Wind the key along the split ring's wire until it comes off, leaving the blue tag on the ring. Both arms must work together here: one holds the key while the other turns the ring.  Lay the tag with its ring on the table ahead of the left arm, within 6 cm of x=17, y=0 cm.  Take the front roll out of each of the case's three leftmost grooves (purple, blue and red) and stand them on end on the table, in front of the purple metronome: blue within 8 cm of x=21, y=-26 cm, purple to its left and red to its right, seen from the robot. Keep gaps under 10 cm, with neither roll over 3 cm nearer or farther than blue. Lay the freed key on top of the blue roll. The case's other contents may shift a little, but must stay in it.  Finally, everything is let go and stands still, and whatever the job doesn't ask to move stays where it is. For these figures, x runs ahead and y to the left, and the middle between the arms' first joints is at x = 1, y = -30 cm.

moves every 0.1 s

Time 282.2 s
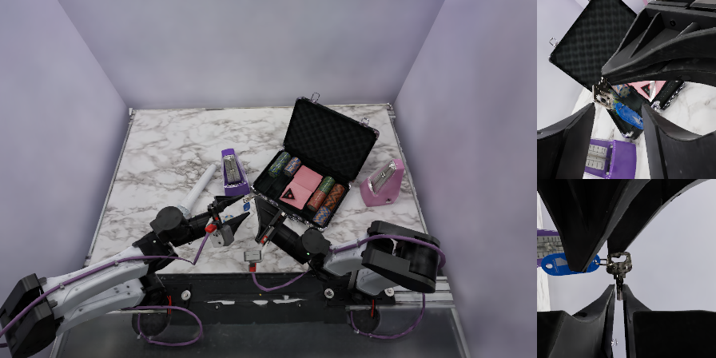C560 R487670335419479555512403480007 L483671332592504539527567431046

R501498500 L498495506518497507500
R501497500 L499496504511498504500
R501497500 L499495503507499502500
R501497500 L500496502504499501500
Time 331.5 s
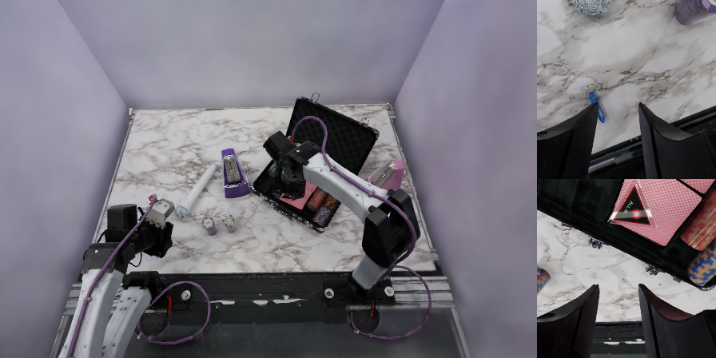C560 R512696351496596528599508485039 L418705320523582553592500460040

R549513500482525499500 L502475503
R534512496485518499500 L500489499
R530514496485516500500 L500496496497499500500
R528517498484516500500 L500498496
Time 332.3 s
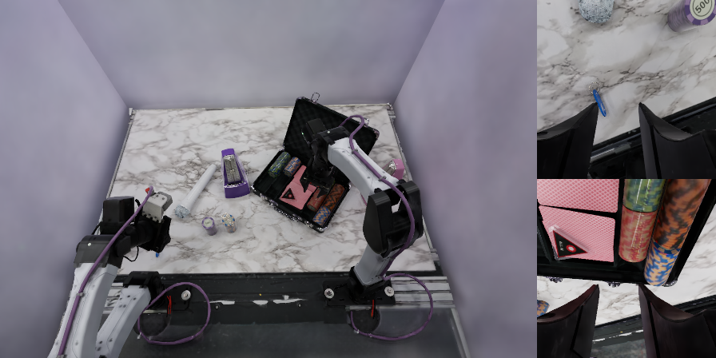C560 R532700356502599510588503453039 L419700321523583552592499461040

R512517498488509502500
R509517497489507502500
R504516496490504502500
R502516496491503502500
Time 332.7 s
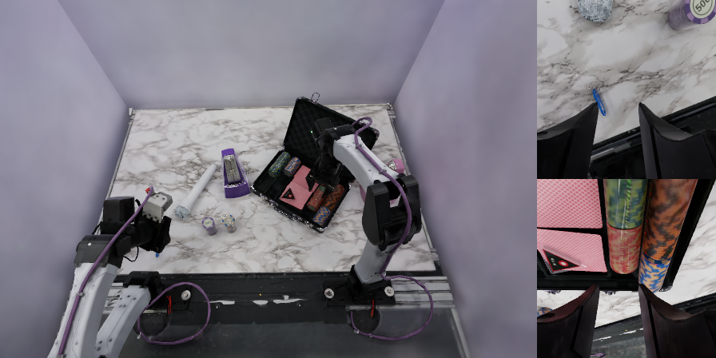C560 R536703357501600504584501446039 L419700321523583551592499461040

R501516496491503502500
R501515496492502501500
R502515497492502501500
R501516497493501502500
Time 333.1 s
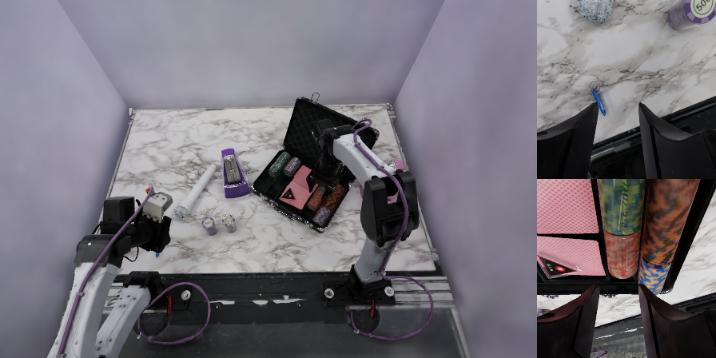C560 R537706357501600500583500445039 L419700321523583551592499461040

R500513497493501502500
R499511496494500501500
R498510496495500501500
R498509496496500501500
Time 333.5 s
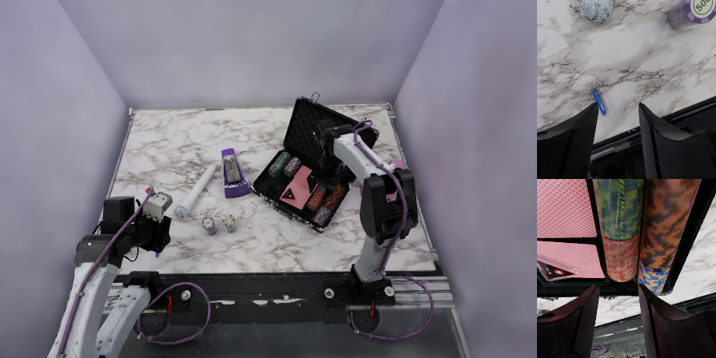C560 R537707357500600499583499444039 L419700321523583551592499461040

R498508496496500501500
R498508496496500501500
R498508496496500500500
R499507497497500500500
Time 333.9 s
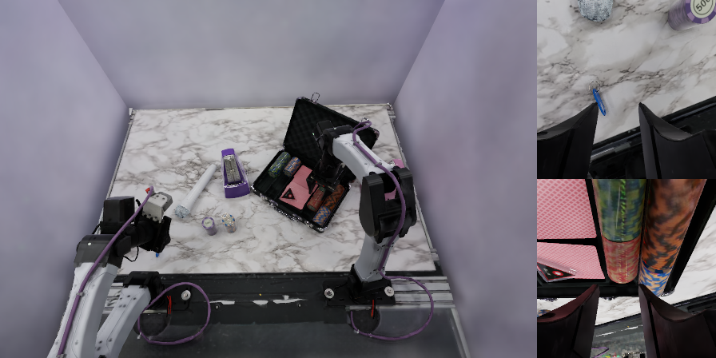C560 R537708357499600496583499444039 L419700321523583551592499461040

R500504497
R501501498
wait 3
R500500498
hold
R501500498
hold
hold
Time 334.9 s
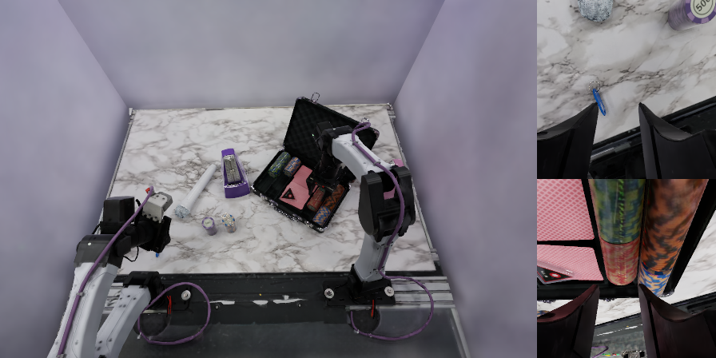C560 R537709357499600495583498444039 L419700321523583551592499461040

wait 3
R500504500 L493507498
R501509500 L486514495
R501513500 L481522492
R500514503 L481530488
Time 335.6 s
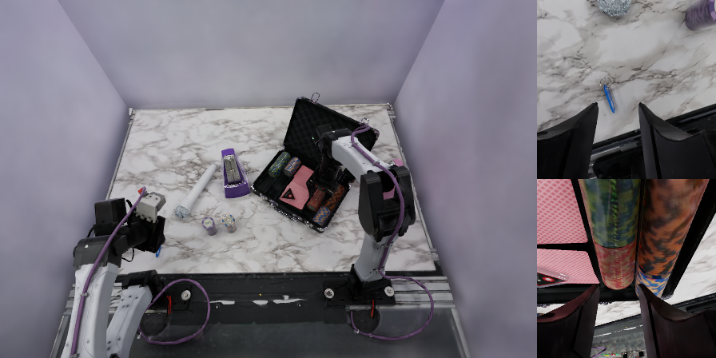C560 R537712355499600494583497444039 L413702321518583553594501467040

R500513505 L487538486498507499500
R500513505 L492539488499509498500
R500511505 L498531491500509498500
R500511504 L502527496502509498500
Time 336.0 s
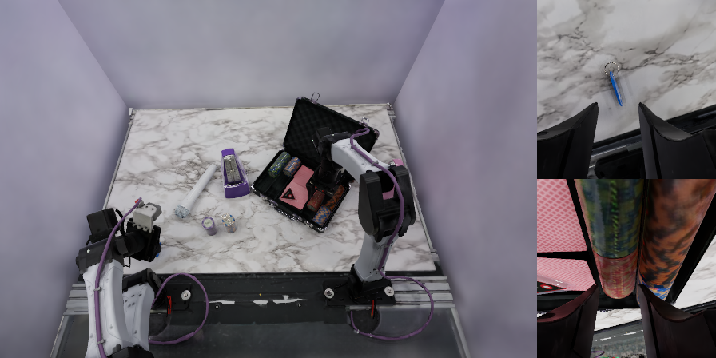C560 R537714356499600495583498444039 L408711316518585550594499467040

R500511504 L505523501504508499500
R500512503 L505524501503506498500
R500511502 L505521501503505498500
R500511503 L504518502503504498500
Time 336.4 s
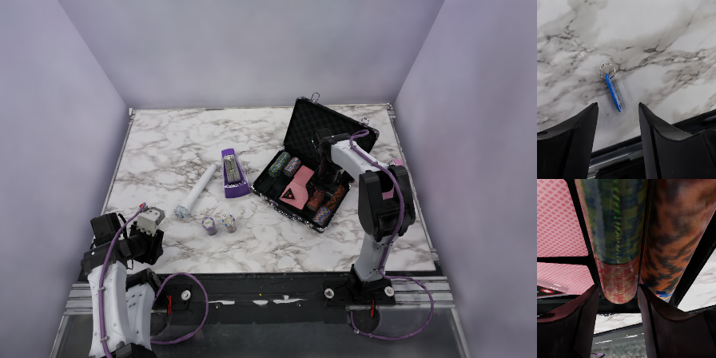C560 R537715356499600496583499444039 L409716316520584550593500463040

R500510502 L505516503503503498500
R501511502 L505517502502503498500
R501510501 L505516502502503498500
R501510502 L505516501502502498500
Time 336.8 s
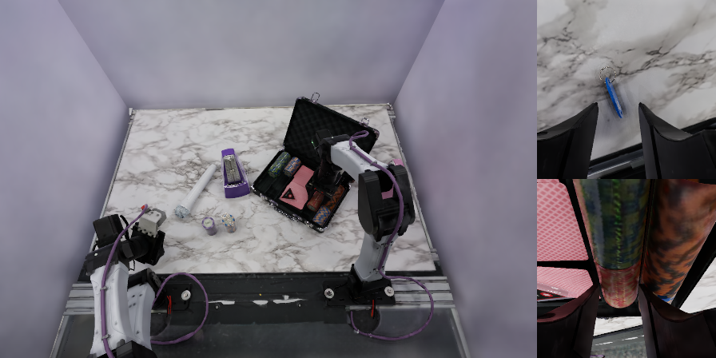C560 R537716356499600496583499444039 L408719317520584551593500463040

R501510502 L505516500502502498500
R501509502 L506513500501502498500
R501508501 L505510500501502498500
R501507501 L505508500501502498500
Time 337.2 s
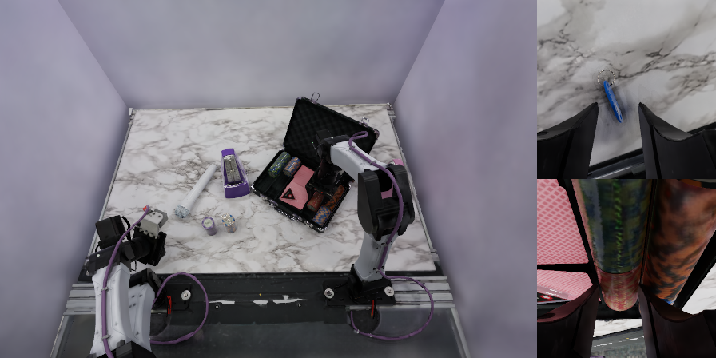C560 R537717356499600496583499444039 L409720317520584551592501462040

R501507501 L504509499
R501506501 L505509498
R500504501 L505509498
R500504501 L504507498
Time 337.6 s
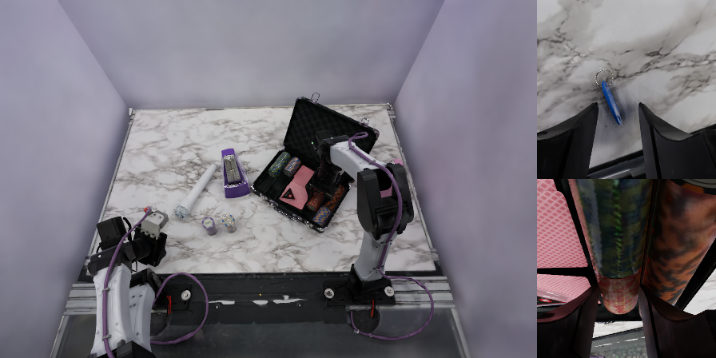C560 R537718356499600495583499444040 L409722316521584551592501462040

R500503500 L503504500
R500502500 L502501501
R500502500 L502500501
R500502500
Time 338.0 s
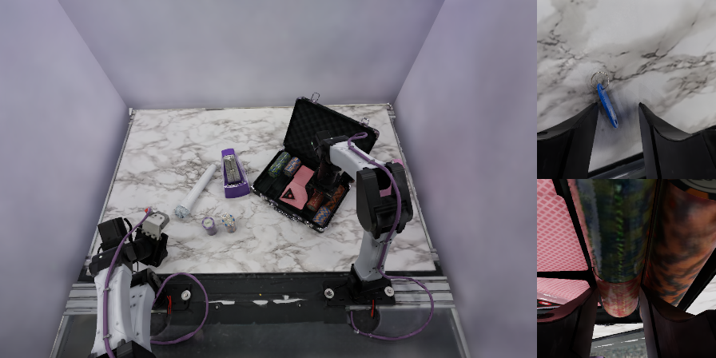C560 R537719356499600495583498444040 L410722317522583551592499461040

hold
hold
hold
R501499500500500499481
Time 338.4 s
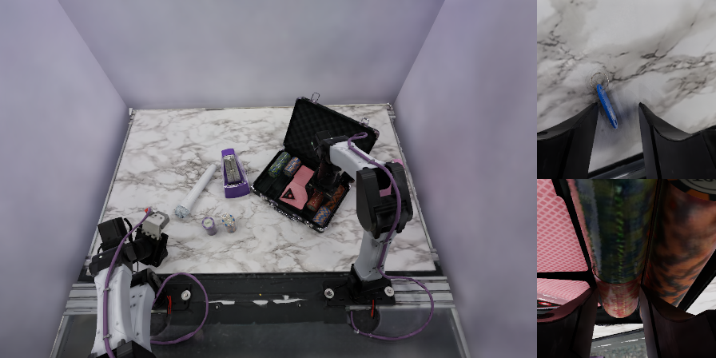C560 R537719356499600495583498444040 L410722317523583551592499461040

R501499500500500499481
R501499500500500499481
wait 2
R502484500501500498490 L502499499
R501469500502500498490 L504497499
R502462500503500497490 L505497499
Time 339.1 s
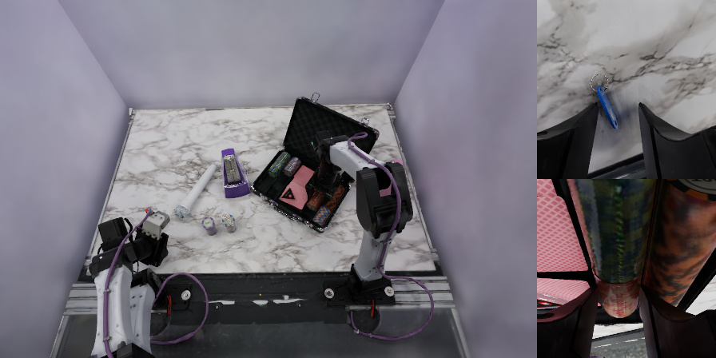C560 R537718357499600495583498444040 L411722317523582552591500459040

R498448501507499496490 L506497498
R494439499511498496490 L505498497498497500500
R493440498512498497490 L502498496497496501500
R484446495518496498490 L501499496497495501500
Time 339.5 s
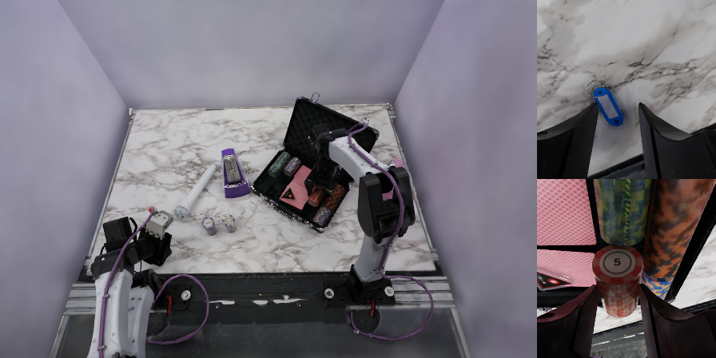C560 R536709357503600500585498447040 L414721318525581553590500457040

R479456492522494498490 L501499495496495501500
R473468488525492497490 L502499495497495501500
R469476487527491497490 L503499495497496502500
R469480494530491498490 L502499496497495502500
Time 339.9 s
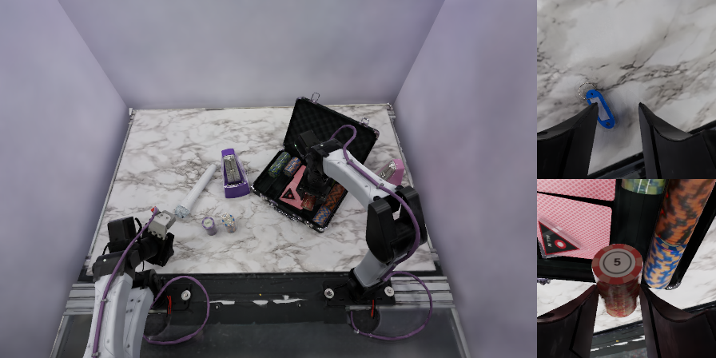C560 R529705350506598517591502458040 L416720317526581553590499456040

R469482500532492499490 L502499496497495502500
R469482504533492500490 L499499496497494502500
R468481507535493501490 L498497497497494502500
R466479508535493502490 L497496497497494502500
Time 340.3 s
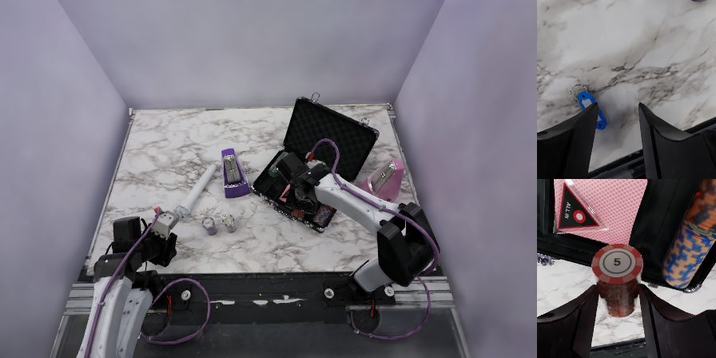C560 R520707344506592538596505472040 L418720317526581552590498457040

R465478509536493503490 L497494497498495502500
R464476510537493503490 L496484500499495503500
R464474510537493504490 L494474504499495503500
R464472511537494505490 L493459508500495503500
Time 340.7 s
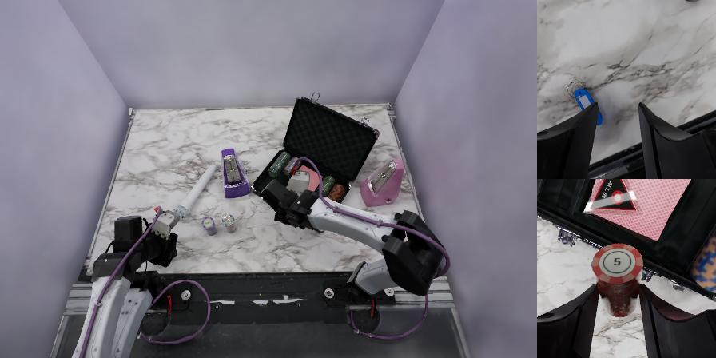C560 R512710340502581559599506489040 L419717317526582551590498457040

R464470511537494507490 L492451511500496503500
R472468515531498508490 L492463507499496502500
R471467513531497508490 L492466505499496502500
R468465512532496508490 L492468503498496502500
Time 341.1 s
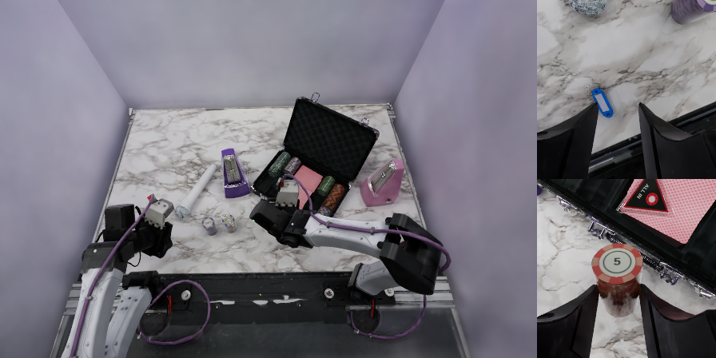C560 R505710339496567574600507500040 L418706320525582552591498459040

R464468507535493507490 L493467503498498502500
R461470504535492506490 L494468505
R462470506534493507490 L494479502
R463468507533495508490 L496486499
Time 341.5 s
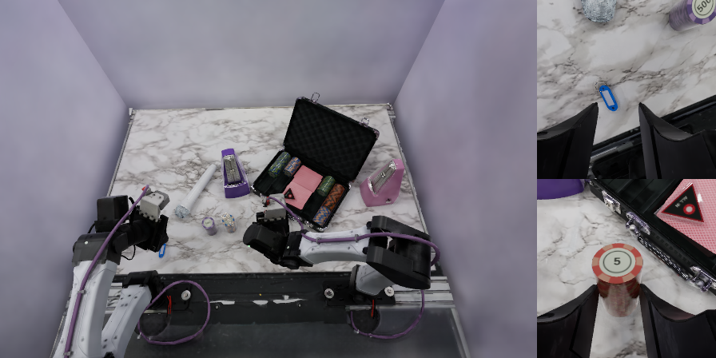C560 R497713336485549586599501517040 L417699321524582551592498460040

R465465506531496510490 L496490499
R467463505529497511490 L496491500
R469462504526497512490 L496491501
R471463503524498513490 L497491501
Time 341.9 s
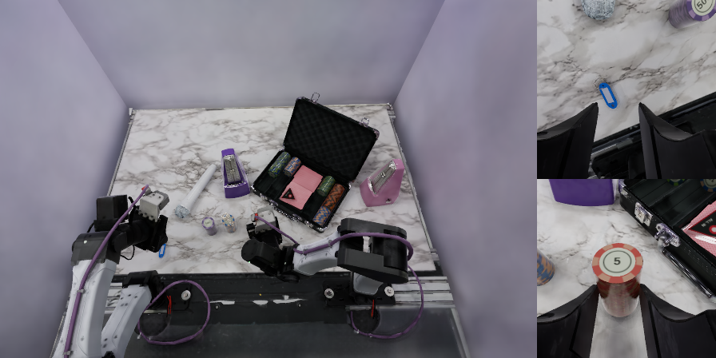C560 R489714335476532592596494527040 L417698321524583550592498460040

R473465502522498513490 L497491501
R475468501521498514490 L497491501
R478473500518499514490 L497493502
R480477500516500515490 L498497501
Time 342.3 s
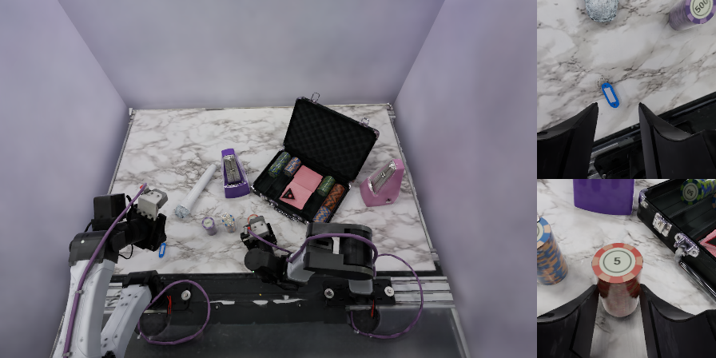C560 R485717334470519594594488532040 L417696321524583551592498460040

R484480501512501516490
R487483501508501516490
R489485500505501514490
R490489499503500511490
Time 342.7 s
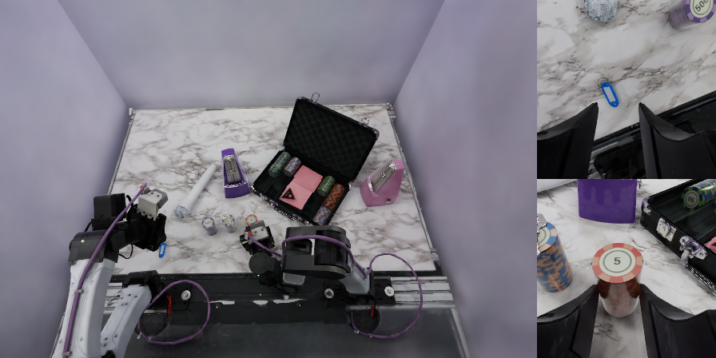C560 R483717335470510595595492530040 L417696321524583551592498460040

R491492498502500509490
R491494498502499507490
R491496498501499506490
R491499497501498504490
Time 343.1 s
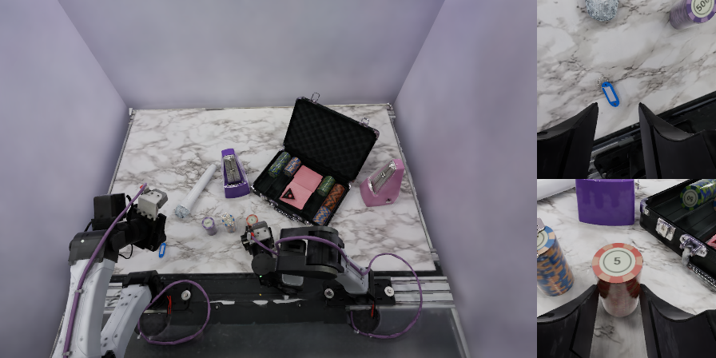C560 R483718335471507596596496529040 L417696321523583551592499460040

R491501497501498503490
R491502497500498502490
R491502497
R491502497
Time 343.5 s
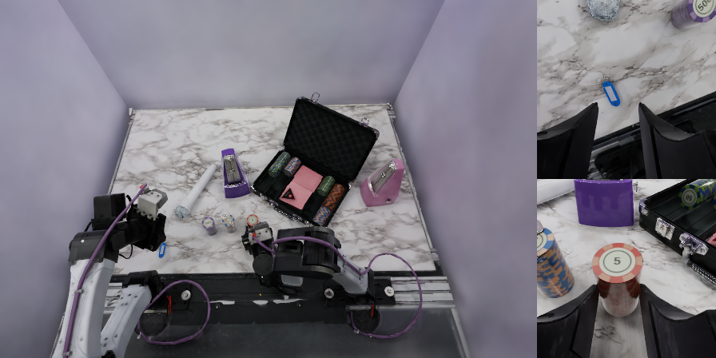C560 R483718335472506596596499528040 L416696321523583551592499461040

R491502497500497500490
R491502497500497500490
R491502497500497500490
R491502497500497500490
R491502497500497500490
R491502497500497500490
R491502497500497500490
R496500499500498500514
R500499500500500500511
R503492489499500500511
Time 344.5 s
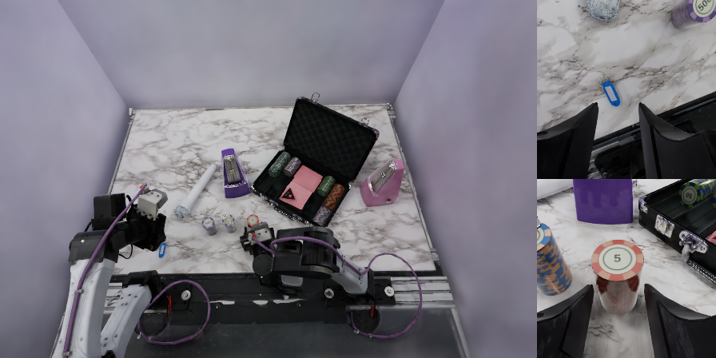C560 R484719335472507596596497528051 L416696321523583551592499461040

R505483478498500501500
R504475476497500502500
R501467479495501504500
R500469488494502503500
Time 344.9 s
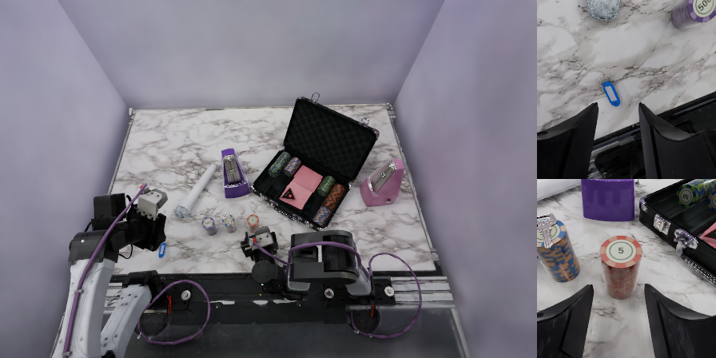C560 R485713329471510595595497530051 L416696321523583551592499461040

R503476492493502500500
R502480493492501498500
R499480493491501497500
R496475494491500498500
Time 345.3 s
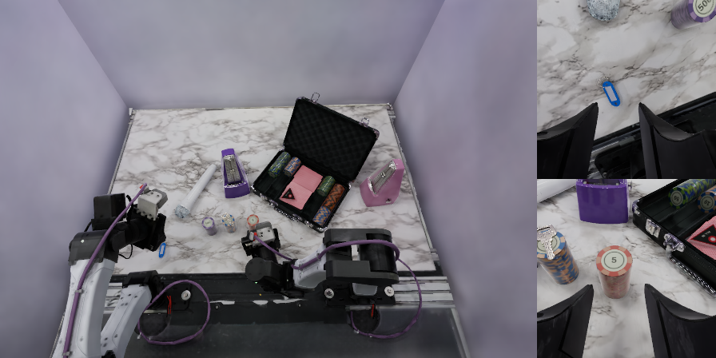C560 R487708328473517595596497528051 L416696321523583551592499461040

R496474494490500499500
R498475494490499498500
R499476494489499498500
R499478495490499498500
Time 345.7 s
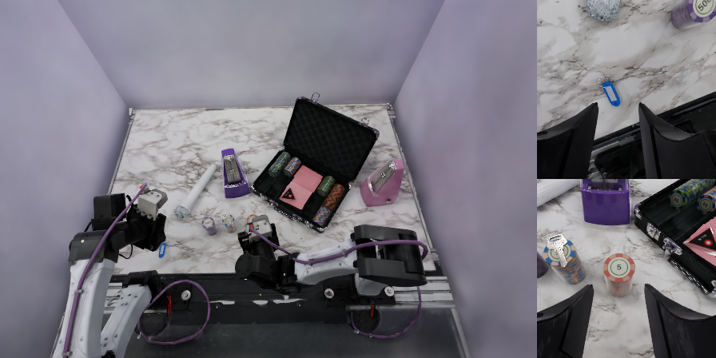C560 R486701327474525593596496528051 L416696321523583551592499461040

R500480496491499499500
R501484496493500500500
R501486497495500501500
R499485499497500504500
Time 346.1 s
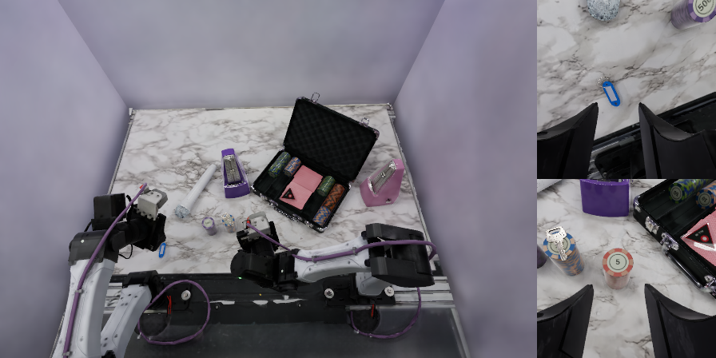C560 R487701326475532591595492529051 L416696321523583551592499461040

R497483500498500506500
R495481500499500507500
R494481500499501507500
R494481500499501507500
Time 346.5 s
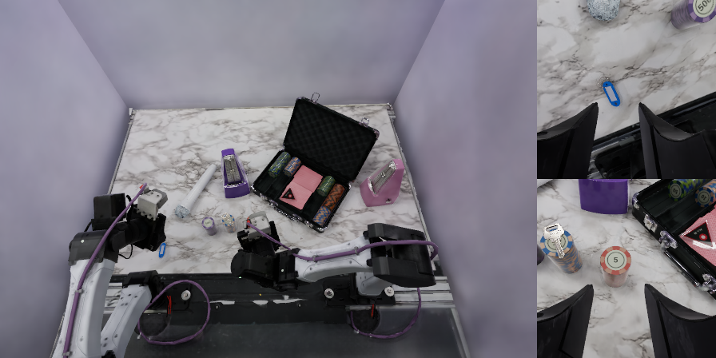C560 R487700326475533591595493529051 L416696321523583551592499461040

R494483500500501507500
R496488500500500505500
R499496500
hold
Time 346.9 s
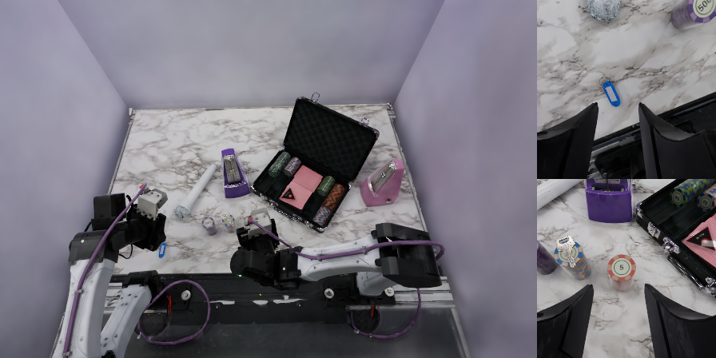C560 R486696326473532591596498529051 L416696321523583551592499461040

hold
hold
hold
hold
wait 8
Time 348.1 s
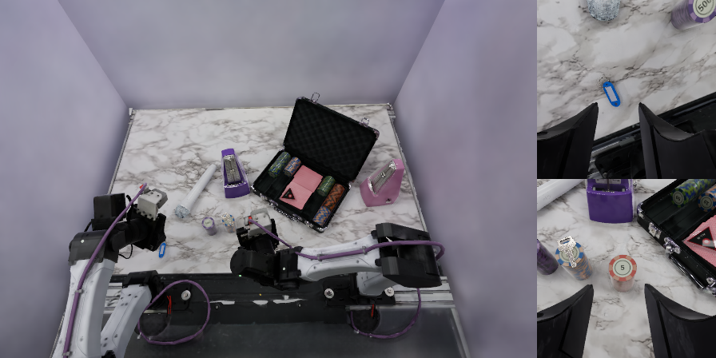C560 R486696326473532591596499529051 L416696321523583551592499461040

done
